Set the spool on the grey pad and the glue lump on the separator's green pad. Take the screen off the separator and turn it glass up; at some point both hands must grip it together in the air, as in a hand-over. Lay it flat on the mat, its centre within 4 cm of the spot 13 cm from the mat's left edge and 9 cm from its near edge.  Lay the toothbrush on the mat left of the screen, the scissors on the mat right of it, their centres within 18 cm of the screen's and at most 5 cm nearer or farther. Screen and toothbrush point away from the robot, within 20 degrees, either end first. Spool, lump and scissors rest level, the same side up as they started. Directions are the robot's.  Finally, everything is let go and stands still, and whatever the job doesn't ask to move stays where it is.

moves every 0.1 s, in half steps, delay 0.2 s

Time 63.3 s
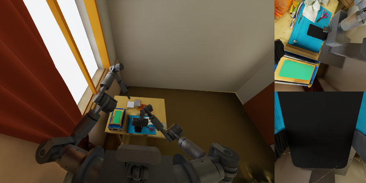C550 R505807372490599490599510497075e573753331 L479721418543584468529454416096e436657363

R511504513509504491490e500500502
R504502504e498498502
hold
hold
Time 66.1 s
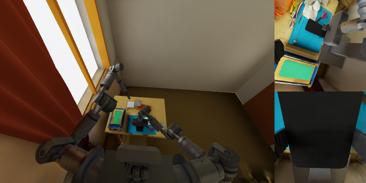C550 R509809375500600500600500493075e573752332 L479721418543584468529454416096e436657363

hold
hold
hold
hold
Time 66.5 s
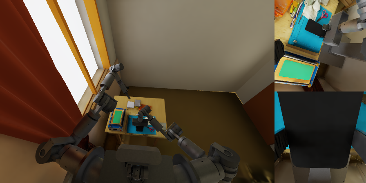C550 R509809375500600500600500493075e573752332 L479721418543584468529454416096e436657363

hold
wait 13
R500512502
R500524502
R500528502
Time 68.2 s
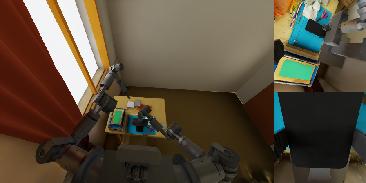C550 R509810376500600500600500493075e573752332 L479721418543584468529454416096e436657363

R500524502
R500524500
R500526500
R500528502
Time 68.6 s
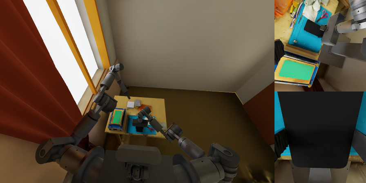C550 R508815376500600500600500493075e573753331 L479721418543584468529454416096e436657363

R500524502
R500514500
R500508500
R500508500
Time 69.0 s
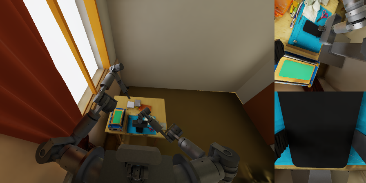C550 R509820376500600500600500493075e573754330 L479721418543584468529454416096e436657363

R500508500
R500506500
hold
R500500498500500500514
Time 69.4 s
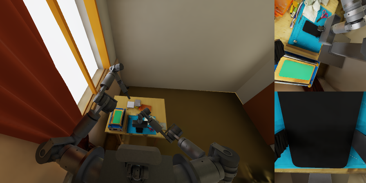C550 R509822377500600500600500493075e573754330 L479721418543584468529454416096e436657363

R500500498500500500513
R500500500500500500508
hold
hold
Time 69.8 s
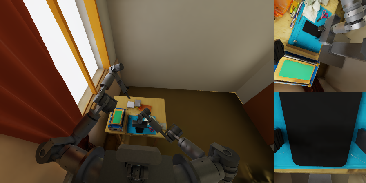C550 R509822376500600500600500493089e573754330 L479721418543584468529454416096e436657363

hold
R500488500
R500476500
R500472500
R500472500
R500482502
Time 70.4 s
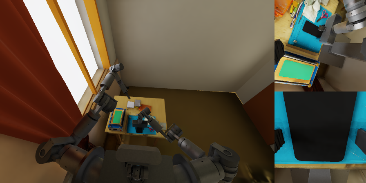C550 R509819376500600500600500493089e573754331 L479721418543584468529454416096e436657363

R498482502500500500460
R500476500500500500460
R500472500500500500469
R498472500500500500481
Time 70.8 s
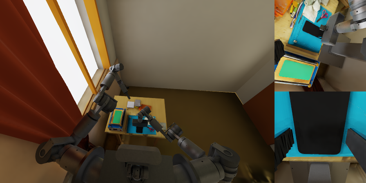C550 R509814376500600499600500493059e573753332 L479721418543584468529454416096e436657363

R498472500500500500493
R500484500
R500496502
hold
